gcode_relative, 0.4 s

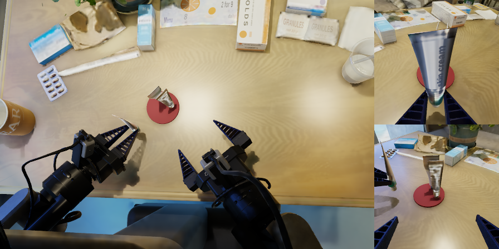R 221 -131 104, 72 60 -35, 65 -76 0, 102. L 245 36 70, 71 -60 -35, -59 -79 15, 23. Camera 154 -207 846, 13 13 -98, 1 -99 -13

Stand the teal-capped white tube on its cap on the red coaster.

T1 G91 G1 X0.0 Y0.0 Z0.0 A0.0 B0.0 C0.0 S103.1
T2 G91 G1 X-3.3 Y-5.7 Z-1.1 A5.8 B-5.4 C-3.3 S18.8
